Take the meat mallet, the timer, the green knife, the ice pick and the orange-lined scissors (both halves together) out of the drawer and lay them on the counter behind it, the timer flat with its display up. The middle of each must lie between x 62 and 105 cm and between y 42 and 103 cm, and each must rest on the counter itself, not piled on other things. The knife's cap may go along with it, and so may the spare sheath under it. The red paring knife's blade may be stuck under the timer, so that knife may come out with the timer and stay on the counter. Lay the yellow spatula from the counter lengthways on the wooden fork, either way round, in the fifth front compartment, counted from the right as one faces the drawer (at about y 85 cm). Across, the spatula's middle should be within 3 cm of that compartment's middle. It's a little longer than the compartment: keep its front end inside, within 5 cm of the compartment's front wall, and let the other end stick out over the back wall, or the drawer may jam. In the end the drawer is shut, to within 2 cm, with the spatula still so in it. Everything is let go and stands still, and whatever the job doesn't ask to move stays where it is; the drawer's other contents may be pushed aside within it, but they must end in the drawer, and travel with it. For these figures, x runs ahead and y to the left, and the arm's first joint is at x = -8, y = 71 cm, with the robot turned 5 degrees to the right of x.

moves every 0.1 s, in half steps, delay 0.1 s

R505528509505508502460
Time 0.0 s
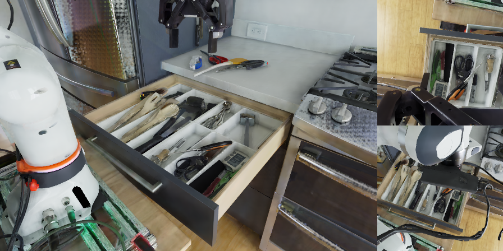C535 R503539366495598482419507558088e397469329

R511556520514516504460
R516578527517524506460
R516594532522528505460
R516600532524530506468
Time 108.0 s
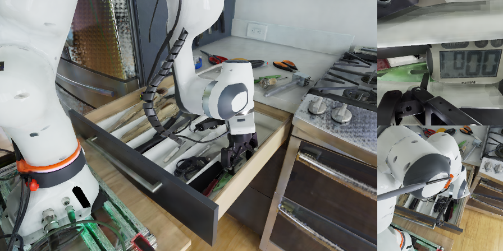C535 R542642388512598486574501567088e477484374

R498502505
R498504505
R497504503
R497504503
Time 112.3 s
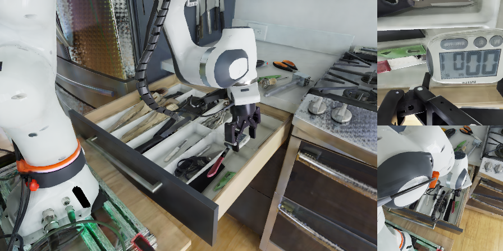C535 R544622394514598488571498570085e464473369

R490388526497446503490
R492388527497446503490
R495388526495444502490
R498388528496444500490
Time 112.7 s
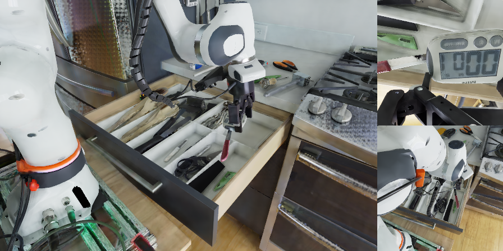C535 R544607403517598493548498588085e455468367

R501390531496444500490
R503396537496444500490
R506402540496444500490
R507414547495444502490
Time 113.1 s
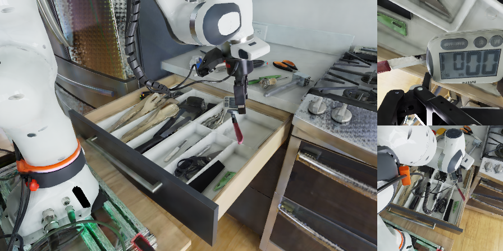C535 R544596412519598498522498598085e448465366

R507422552495444502490
R508434559495444502490
R509442561497442501490
R510452566497442501490
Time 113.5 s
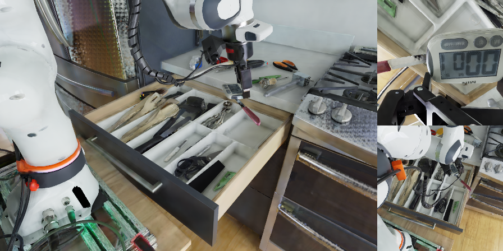C535 R544588422520598503494499600085e446465366

R512462569497442503490
R514472575497444503490
R516478580497444503490
R519482583497444503490
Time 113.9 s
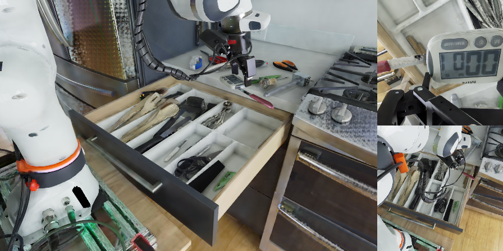C535 R544585433519598508467499594085e447466368

R519482583497442503490
R521480584497442503490
R523480585497442501490
R524478583499442502490
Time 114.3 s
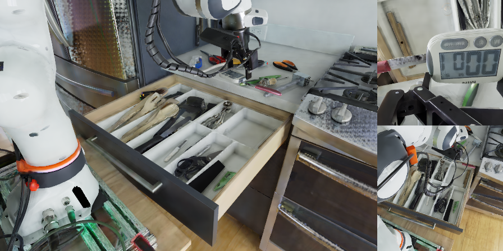C535 R545585447516598512442500581085e453469372

R523478585499442502490
R524478583498442504490
R526478584497442501490
R527478587497444501490
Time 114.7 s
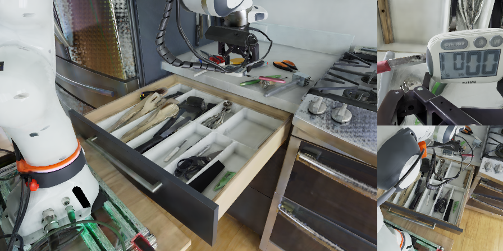C535 R546585461512598516421500562085e459473376

R527478587497444501490
R527478585497442501490
R531478582498442499490e547550541
R535478582498442499490e546556543
